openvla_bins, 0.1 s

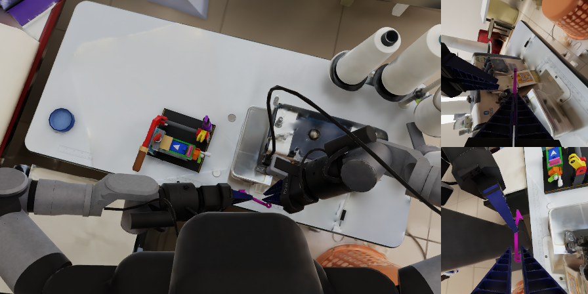R 112 121 935, -67 29 68, 24 -78 57, 15. L 72 130 957, 89 7 44, -42 45 79, 5. Camera 1159, 0 -18 -98

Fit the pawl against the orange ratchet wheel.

130 127 126 128 128 128 40 128 128 128 128 128 128 0
